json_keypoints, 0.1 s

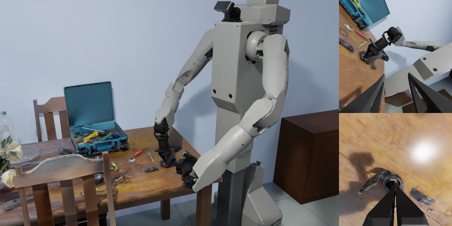R 444 -113 31, -7 17 -98, 93 38 0, 1. L 500 98 177, -48 -87 12, -35 31 89, 52. Base. Head -23 60. Camera 1379 1114 894, -58 -74 -34, -79 61 0
{"right": {"points": [452.2, -133.6, 149.3, 434.2, -117.5, 31.2, 453.9, -109.4, 31.2]}, "left": {"points": [556.9, 202.9, 162.8, 487.3, 109.6, 209.1, 512.3, 87.2, 145.2]}, "base": [0.0, 0.0, 0.000], "head": [-0.410, 1.046]}

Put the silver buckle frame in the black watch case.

{"right": {"points": [452.2, -133.3, 149.1, 434.8, -116.9, 31.1, 453.3, -109.3, 31.1]}, "left": {"points": [556.9, 202.9, 162.6, 487.0, 109.8, 209.7, 512.6, 86.8, 144.3]}, "base": [0.0, 0.0, 0.001], "head": [-0.409, 1.044]}
